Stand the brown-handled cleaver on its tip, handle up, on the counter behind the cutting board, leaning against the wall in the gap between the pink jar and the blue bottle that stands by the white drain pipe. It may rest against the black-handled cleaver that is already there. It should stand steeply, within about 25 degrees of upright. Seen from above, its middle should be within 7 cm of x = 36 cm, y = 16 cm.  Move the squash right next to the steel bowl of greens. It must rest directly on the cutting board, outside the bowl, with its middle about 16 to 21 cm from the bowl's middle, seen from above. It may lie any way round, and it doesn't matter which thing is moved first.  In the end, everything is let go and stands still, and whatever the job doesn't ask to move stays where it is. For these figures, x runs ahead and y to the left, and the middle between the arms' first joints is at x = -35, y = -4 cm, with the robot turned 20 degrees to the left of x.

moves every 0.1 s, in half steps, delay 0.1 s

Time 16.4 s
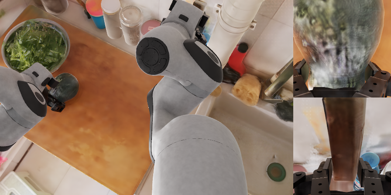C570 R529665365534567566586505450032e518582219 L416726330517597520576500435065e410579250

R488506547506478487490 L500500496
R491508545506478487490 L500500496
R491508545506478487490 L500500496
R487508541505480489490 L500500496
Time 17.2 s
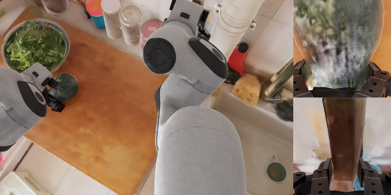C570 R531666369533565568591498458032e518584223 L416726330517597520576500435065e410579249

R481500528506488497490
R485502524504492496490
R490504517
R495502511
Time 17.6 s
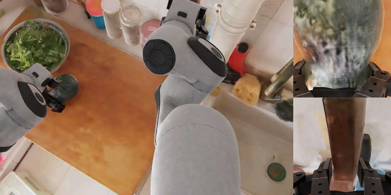C570 R529666371531563571592498462032e517586224 L416726330517597519576500435065e410579249

R497500506
hold
R500496498
R500498496
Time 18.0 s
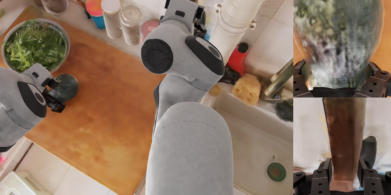C570 R528667373531563572593497463032e516587225 L416726330517597519576500435065e410579249

R501498494
R501500494
R501500494
R501500494
R501500494
R501500494
R501500494
R501500494
R501500494
R501500494
R501500494
R501500494
R501500494
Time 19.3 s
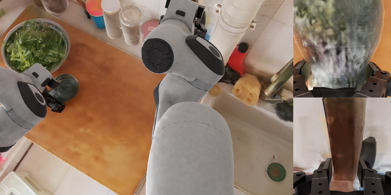C570 R529666373531563572593497462032e516587225 L416726330517597519576500435065e410579249

R500500496
hold
hold
hold
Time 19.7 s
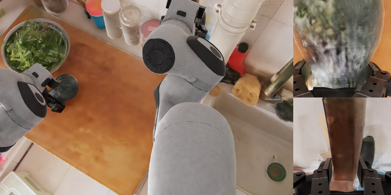C570 R529666372531563571593498462032e516587225 L416726330517597519576500435065e410579249

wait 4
R502516504
R503530506498500502490
R505544511494500503490
R506552517493500505490
R507548523491500505490
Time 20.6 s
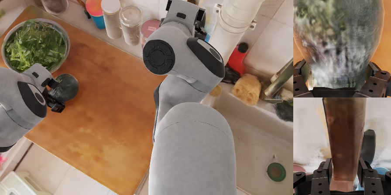C570 R529670371530565570593498462032e517587226 L416726330517597519576500435065e410579249

R509538527491500505490
R506524531491500505490
R505516529491500505490
R503510525492502503490
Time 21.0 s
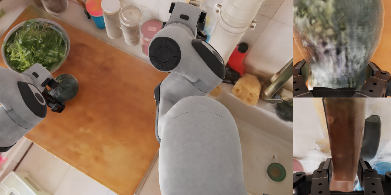C570 R530676373527569567593499463032e520588230 L416726330517597519576500435065e410579249

R502506518494502503490
R500502514496502502521 L500500500500500500517
R501502510498502502521 L500500500500500500517
R501502508498502500521 L500500500500500500517
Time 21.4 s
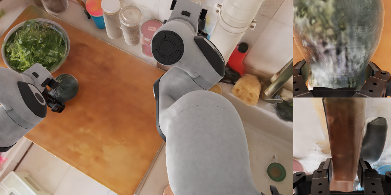C570 R530676374526571566593499463035e522588232 L416726330517597519576500434068e410579249

R503506508496502500514 L500500500500500500511
R504514504496502500505
R504518504
R504516502
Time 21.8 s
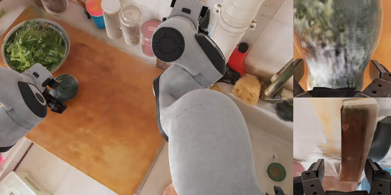C570 R530675375526571565593500463052e523588232 L417726330517597519575500434082e410579249

R502512504
R502508504
R499504506
R499504506
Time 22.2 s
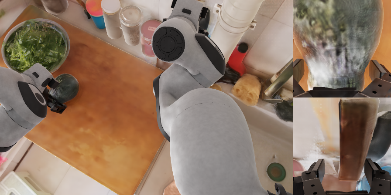C570 R530676375526572564593499463052e523588232 L417726330517597519575500434082e410579249

R500504504
R496494496 L496478496
R494482485 L493458491
R484456462 L486420482
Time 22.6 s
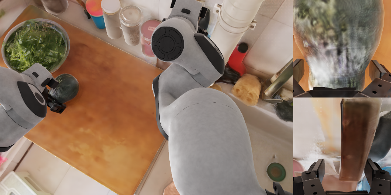C570 R530677375526572564593499463052e523588232 L416725330517597519575500434082e409578248

R475432441 L483392474
R460406415 L480370467
R450394393 L478360461
R451400385497502506533 L477360457
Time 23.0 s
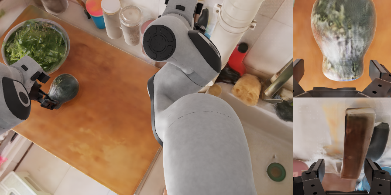C570 R525665371529569566593496463052e523583225 L412709329517597519575500433082e406571234

R455414386495502507533 L473362457
R471446404495502509530 L474382461
R485472424495502509521e551458442 L476404467
R499492443495502507513e539472458 L477430473
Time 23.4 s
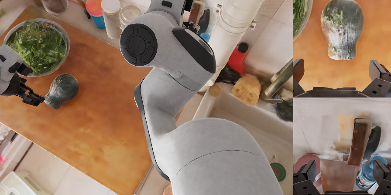C570 R518653362529570566593497463076e527576215 L409691325518596519575499433082e401567217

R503504454497502506500 L480450480
R502508462 L484466484
R502510466 L485474488
R504510470 L485478490
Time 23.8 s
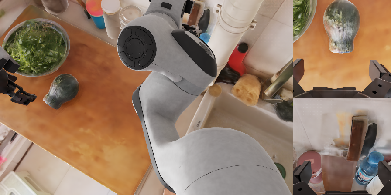C570 R517651358529570565593497462085e529574211 L407682323519596520575499433082e398566207

R503510472497500506500 L487480492
R505508472497500506500 L487480494
R505508472497500506500 L487480494
R503508476 L486480496
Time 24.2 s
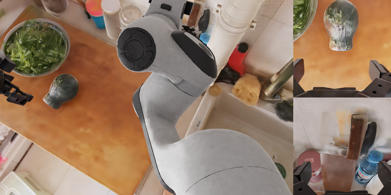C570 R517651357528570565593497462085e530574211 L406680322519596520575499433082e398566205

R502504482 L486482496
R499502490 L488488499
L490492501
L492496501
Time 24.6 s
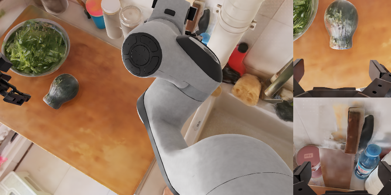C570 R518652354526572564593499463085e533572209 L406678321519596520575499433082e398566203

R500498504 L492498501
R499500506 L492498501
R501500506 L494498503
R501500506 L496498504
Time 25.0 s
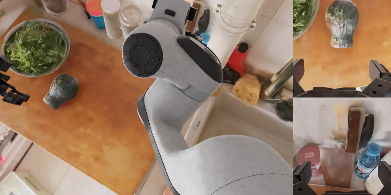C570 R518652354526572564593500463085e533572209 L405678321518596520575499434082e398566203

R501500506 L500498504
R501500506 L502498504
R501500506
R501500506
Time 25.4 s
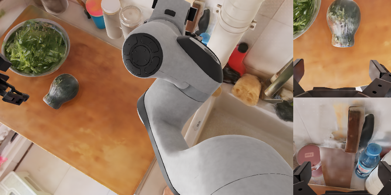C570 R518652354526572564593500463085e533572209 L405677321517597520576500435082e398566202

R501498506
R501498506
R501498506
R501496506
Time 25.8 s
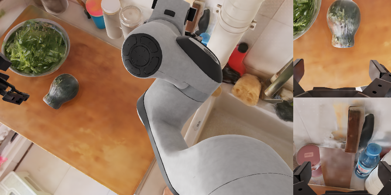C570 R518652354526572564593499463085e533572209 L405677321517597520576500435082e398566202

R502498504
hold
hold
hold
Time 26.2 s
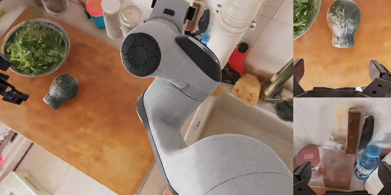C570 R518652355527572564593499463085e532573210 L405677321517597520576500435082e398566203

hold
hold
hold
hold
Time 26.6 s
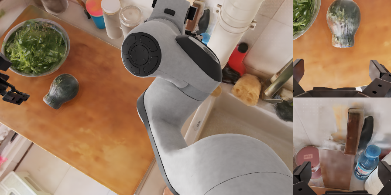C570 R518652355527572564593499462085e532573210 L405677321517597519576500435082e398566203

hold
hold
hold
hold
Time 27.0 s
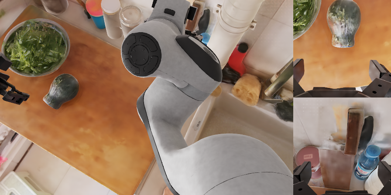C570 R518652355527572564593499462085e532573210 L405677321517597519576500435082e398566203

hold
hold
hold
hold
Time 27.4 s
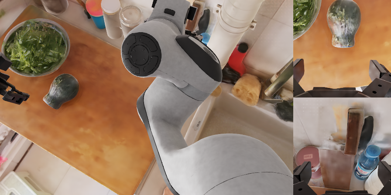C570 R518652355527572564593499462085e532573210 L405677321517597519576500435082e398566203

done
